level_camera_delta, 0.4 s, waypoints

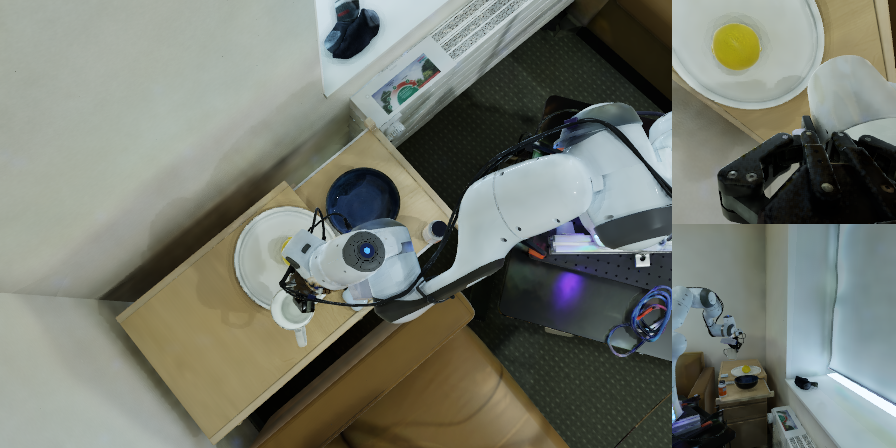R -95 1209 35, -42 90 -14, 12 -10 -99, 8. Camera 1442, 0 99 14, 100 0 0

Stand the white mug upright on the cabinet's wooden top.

R441555433504495499493
